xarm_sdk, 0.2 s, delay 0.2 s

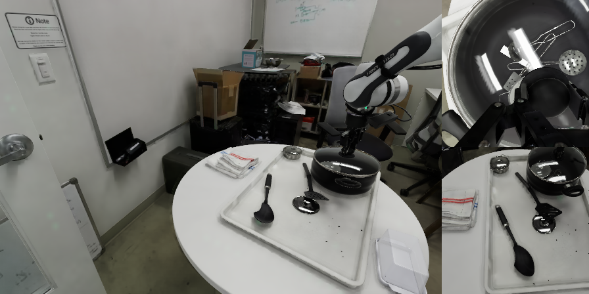R 607 -326 156, -3 0 -100, 27 96 -1, 46. Camera 434 606 598, 61 -64 -47, -72 -69 -1
arm.set_servo_cartesian([606.6, -325.6, 155.9, -179.3, -1.7, 164.6])
arm.set_gripper_position(448)

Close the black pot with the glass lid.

arm.set_servo_cartesian([610.6, -326.0, 146.3, -180.1, -0.4, 165.0])
arm.set_gripper_position(62)
